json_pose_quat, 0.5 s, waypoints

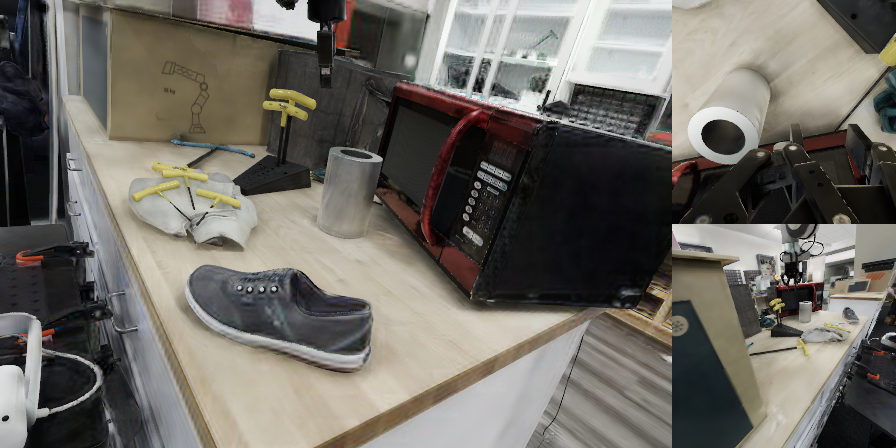R 649 43 260, 10 -15 -98, 62 78 -6, 41. Camera 144 -657 307, 61 70 -38, 79 -59 18
{"arm": {"position": [0.649, 0.043, 0.260], "rotation": [0.072, 0.325, 0.941, -0.056], "gripper": 0.041}}

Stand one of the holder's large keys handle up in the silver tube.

{"arm": {"position": [0.653, 0.202, 0.263], "rotation": [0.142, 0.549, 0.818, -0.100], "gripper": 0.042}}
